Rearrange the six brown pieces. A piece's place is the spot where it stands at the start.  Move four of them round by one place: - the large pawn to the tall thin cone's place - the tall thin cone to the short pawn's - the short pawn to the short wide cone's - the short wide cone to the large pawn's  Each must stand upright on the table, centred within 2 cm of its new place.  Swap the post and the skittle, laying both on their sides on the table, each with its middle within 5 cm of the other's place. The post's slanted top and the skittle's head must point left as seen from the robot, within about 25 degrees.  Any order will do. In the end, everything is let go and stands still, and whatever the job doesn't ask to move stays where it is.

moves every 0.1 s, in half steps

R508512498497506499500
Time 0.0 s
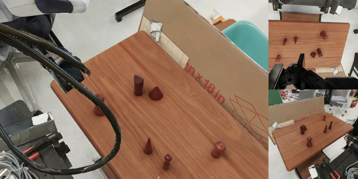C558 R469596322503598519434488574087e373522235

R515524500497512497500
R537554498492528493460
R556580496489542490460
R574612492483556486460
R586630491481566482470
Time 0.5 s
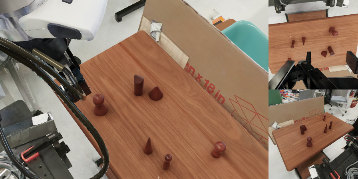C558 R476608322511599513451494587061e377520241

R593640492482570480480
R596644493485572476489
R597644495488574475500
R598644497492574473500
R590634500496566473500
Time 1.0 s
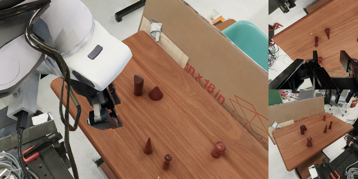C558 R493634319529596494495507600045e391516259

R571602505500550480500
R566590509502546481500
R560564514506538484500
R568572513506538480500
R559562513506530484500
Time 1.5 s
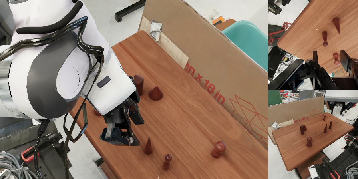C558 R502651318538591485522507597045e412518267

R569584510506536480500
R558566511505528487500
R561574507504528485500
R565578503504528485500
R555562501500522487500
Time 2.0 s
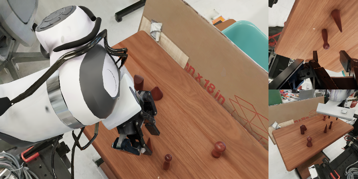C558 R510664318543588481539501592045e430523268

R544548504500514491500
R530524508499508494500
R523506507499504494500
R518496505497502495500
R517492503497500495500
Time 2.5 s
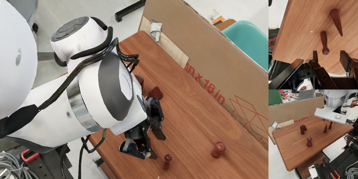C558 R512669318543588480543500590045e437527269

R514492502497500495500
R513494500497500495500
R511496499
R507498501
R504500500
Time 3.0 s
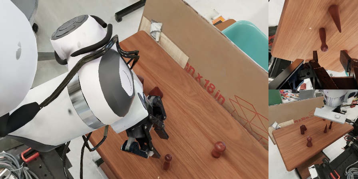C558 R514668318545587479543500590045e437527270

hold
hold
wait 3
R501508497
R505518496
R511534490
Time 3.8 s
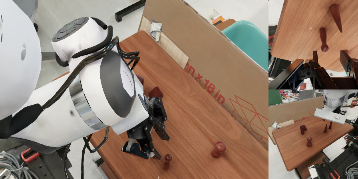C558 R515669318546586478543500591045e438528270

R516548488
R519554489
R521554493
R517542499
R513528505
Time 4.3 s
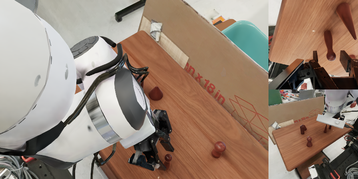C558 R518678315545586477543501590045e445532270

R506514508
R502504510
R500500509
R498498505
R497498503503500501460
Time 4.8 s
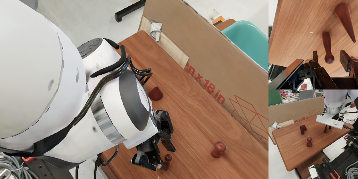C558 R519679315545586478543501590045e446533271

R497498503503500501460
R497498503503500501460
R499498503503500501467
R498498501502500499476
R498498501500500500483
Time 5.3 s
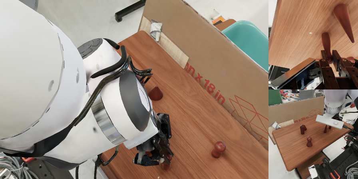C558 R519679316545587479543500590017e446533271

R497498499500500500483
R497498499500500500483
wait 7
R497482499
R497466499
R491432509488488503490
R484402518477474506490
R471380538458452513490
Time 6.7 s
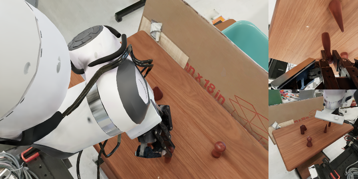C558 R519671319545587479536504593017e442530271

R460370547441436516490
R450396558427424523490
R446424565418416527490
R449460572415414535490
R456486576412414543490
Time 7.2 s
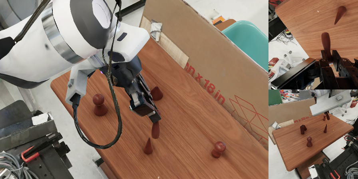C558 R510653331550579464487548587017e431526276

R462504579411416550490
R467516586411420555490
R467522590410424559490
R466524593410426562490
R462524595409430566490
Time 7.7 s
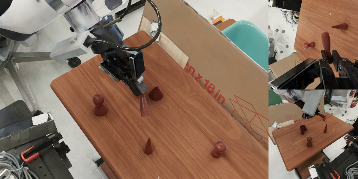C558 R502651346553568450436571530017e437534289

R461522593408432569490
R461520593407436571490
R461518593408440573490
R464528589413446573490
R469536585415450573490
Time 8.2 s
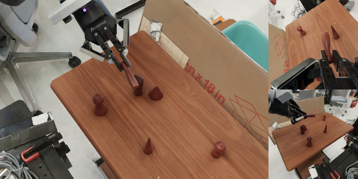C558 R493652363553557437415538463017e440549306

R479566569427462562490
R488592554440472552490
R497620532460486536490
R505636515473496523490
R511636504483502515490
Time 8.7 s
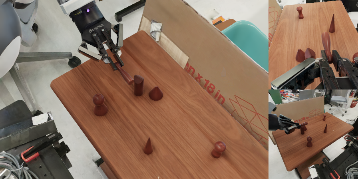C558 R489668371552551431419506442017e439568319

R512630501489504510490
R511612504493502508490
R507596506494502507490
R505570506496502506490
R505550506496502506490
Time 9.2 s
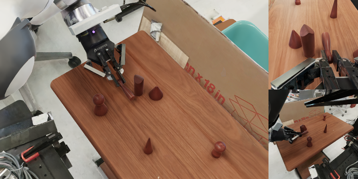C558 R490685371551549430418503442017e439581324

R504536505498502505490
R506532504498502505490
R507528501496502506490
R506528499496502506490
R504526498496502506490
